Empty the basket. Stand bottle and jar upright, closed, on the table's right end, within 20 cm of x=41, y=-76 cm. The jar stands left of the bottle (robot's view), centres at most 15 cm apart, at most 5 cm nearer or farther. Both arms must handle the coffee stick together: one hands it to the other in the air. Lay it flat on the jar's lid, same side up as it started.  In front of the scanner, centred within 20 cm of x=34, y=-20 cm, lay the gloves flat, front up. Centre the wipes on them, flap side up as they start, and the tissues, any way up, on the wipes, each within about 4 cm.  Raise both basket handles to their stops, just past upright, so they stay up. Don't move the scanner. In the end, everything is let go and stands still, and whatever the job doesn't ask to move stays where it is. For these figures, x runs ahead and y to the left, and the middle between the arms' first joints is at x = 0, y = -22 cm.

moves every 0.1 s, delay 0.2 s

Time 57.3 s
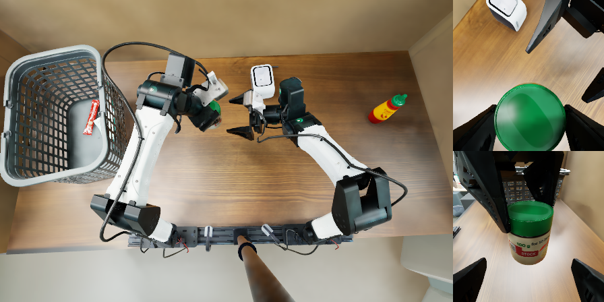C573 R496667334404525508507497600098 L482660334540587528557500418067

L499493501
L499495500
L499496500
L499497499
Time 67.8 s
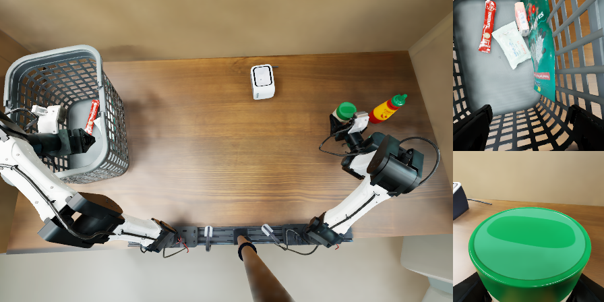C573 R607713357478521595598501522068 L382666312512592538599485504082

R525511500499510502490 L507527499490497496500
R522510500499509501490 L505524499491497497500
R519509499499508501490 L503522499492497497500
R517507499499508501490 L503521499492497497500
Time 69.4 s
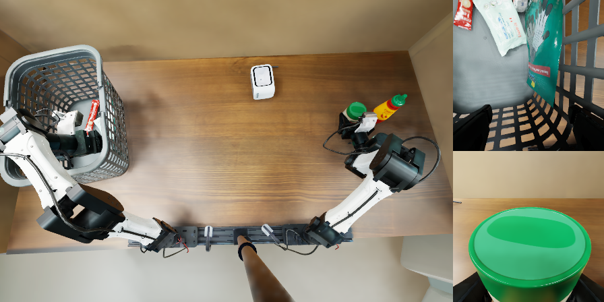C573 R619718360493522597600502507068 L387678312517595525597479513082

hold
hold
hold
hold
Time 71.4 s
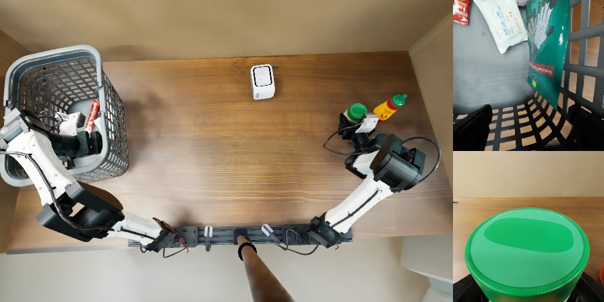C573 R621719359494522597600502505086 L387681312518596523597479513082

R499498485 L502505500503499502500
R500495470 L501505499503499502500
R501492474 L501499499503500502500
R501484475 L501499500503500502500
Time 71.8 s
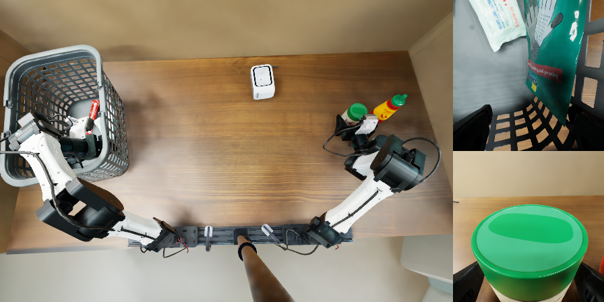C573 R620720354495523597600504505098 L389689312519596522597477513082

R499482476502498498500 L501500500503500502500
R499481477502498497500 L501501499
R500481489503498496500 L499499505
R499483498504497495500 L497498510
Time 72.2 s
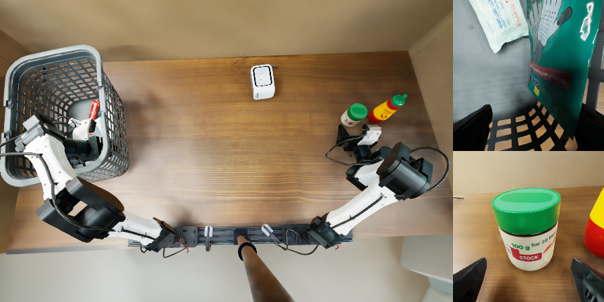C573 R621720346495524597600507503098 L389692312519596522597478513082

R499485502503497495500 L497497511
R500487502503498495500 L493497511
R500488502503499495500 L489497511
R501488502502499496500 L487496512
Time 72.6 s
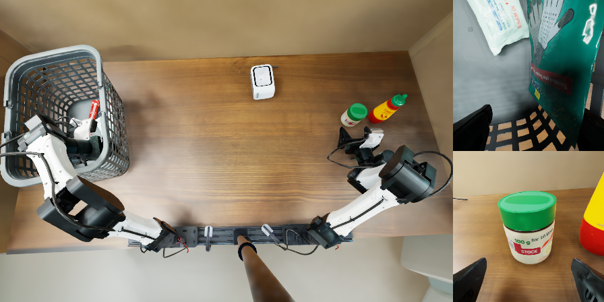C573 R621718344494523597600507504098 L389693313518596523597479513082

R501489502502499496500 L487495510
R500492502501499497500 L487494509
L487494509
L487495508
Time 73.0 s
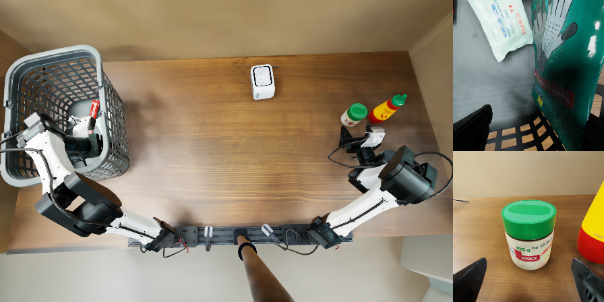C573 R621715344494521598600503505098 L386694316518596523597479513082

L489495506
L492495505
L493494504
L493494504
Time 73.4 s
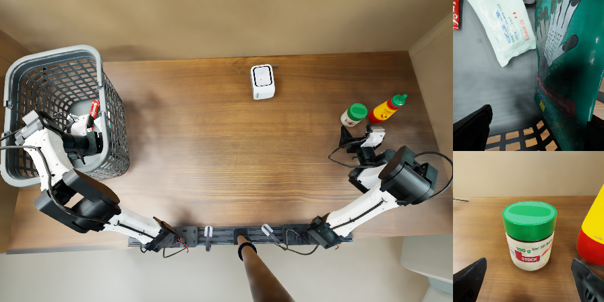C573 R621715344494522597600503505098 L385694317518596523597479513082

L493494503
L493494503
L495495502
L496497501
L498499500
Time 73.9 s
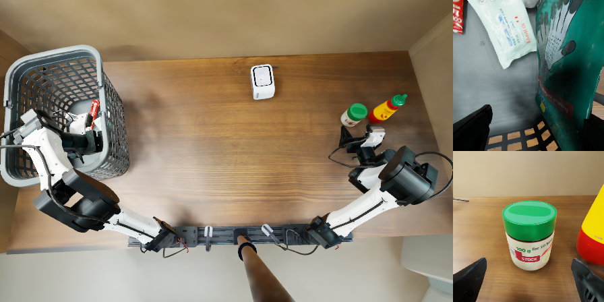C573 R621715344494522597600503505098 L384693318517596524597479513082

hold
hold
hold
hold
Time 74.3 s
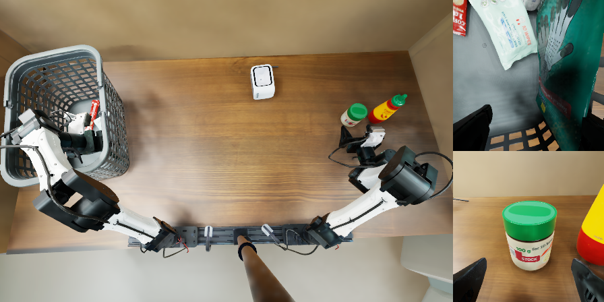C573 R621715344494522597600503505098 L383693318517595524597479512082

L500500500500499500460
L501500500500498499460
L502500500500498499460
L502500500500497499460
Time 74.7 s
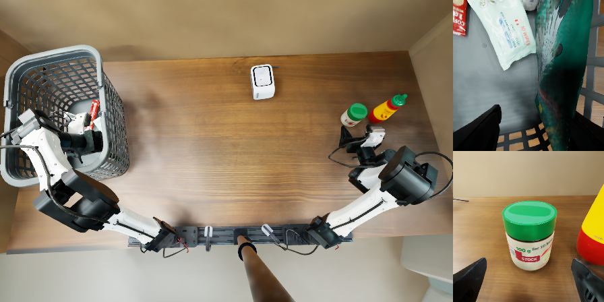C573 R621715344494522597600503505098 L383693318517595524597479512043

L502500500499496498468
L503500499499496498491
L503500500500496498494
L503500500500496498494
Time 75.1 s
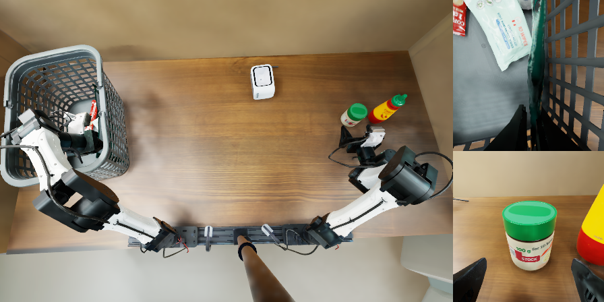C573 R621715344494522597600503505098 L383693318518595525597479513007

L504500499500497498494
L504500499
L505489495504497500495
L506477490509496501495
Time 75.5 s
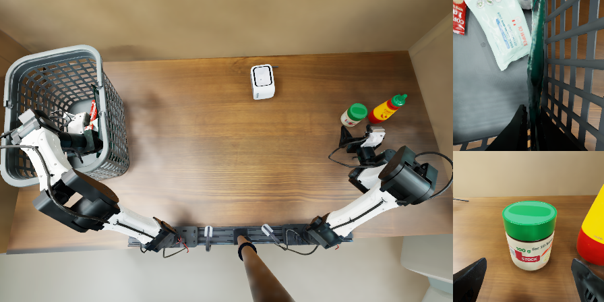C573 R621715344494522597600503505098 L384692318518595525596477515006

L502454488514497505495
L497431490517498509495
L497420493517501513495
L496416496517504516495
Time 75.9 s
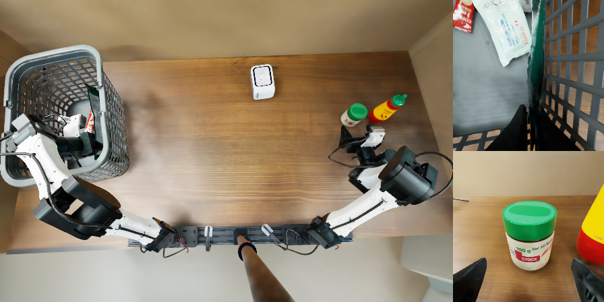C573 R621715344494522597600503505098 L383684315515593534596478518006

L499416497516507519495
L501416496515508520495
L508418500514511522495
L513420505513513523495
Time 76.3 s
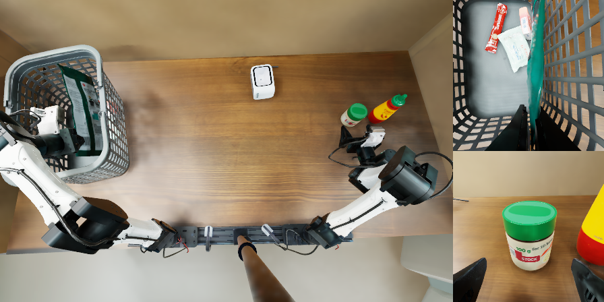C573 R621715344494522597600503505098 L382663313504589544598488513006

L522427511512516523495
L529433516510518523495
L534444518509519522495
L534452519508519521495
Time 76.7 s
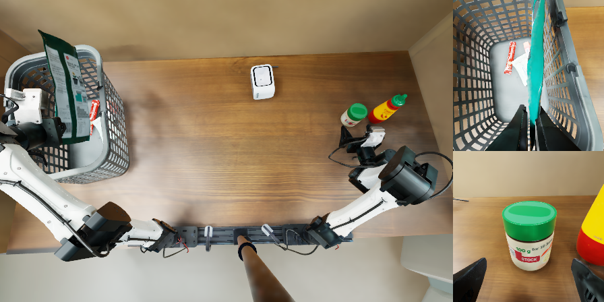C573 R621715344494522597600503505098 L384640316493582556600508501006

L535464519507519520495
L535469520507519519495
L537479519507520518495
L539482517509520518495
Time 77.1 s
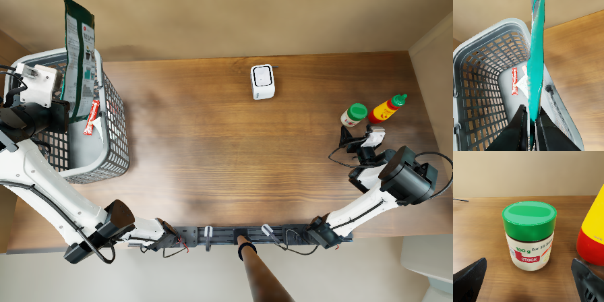C573 R621715344494522597600503505098 L397625324492575566594529480006

L541495512509520517495
L542507508508520516495
L530508501504514512495
L527516501504514510495
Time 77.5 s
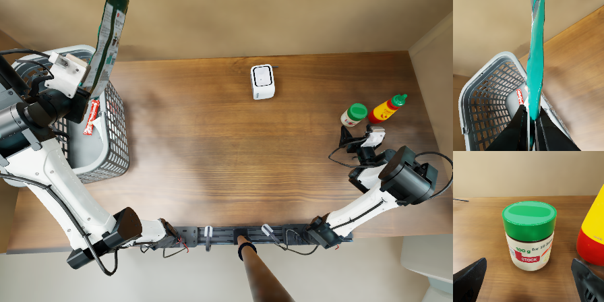C573 R621715344494522597600503505098 L408623333495565576581547465006

L527521504506514511495
L529523502505514509495
L531524500505515509495
L531525501507516510495
